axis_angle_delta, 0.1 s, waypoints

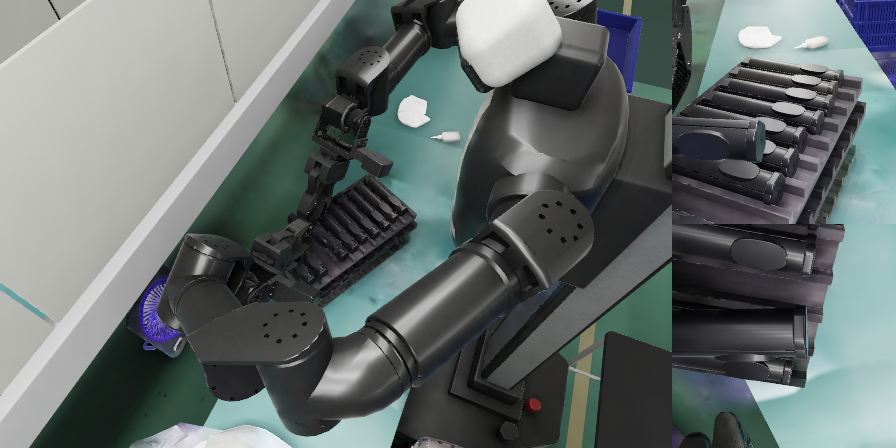R 375 89 206, 11 53 -84, 24 80 54, 25. L 350 144 240, -14 -82 -56, 8 55 -83, 40. Camera 94 573 1024, 23 -51 -83, -92 -39 -1

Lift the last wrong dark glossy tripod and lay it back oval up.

right position: 0.1 -0.4 0.5; rotation: 0.90 -0.32 0.28 6.9; gripper: 1.2
left position: -0.1 -0.3 0.0; rotation: 0.85 -0.49 0.18 0.2; gripper: 4.1
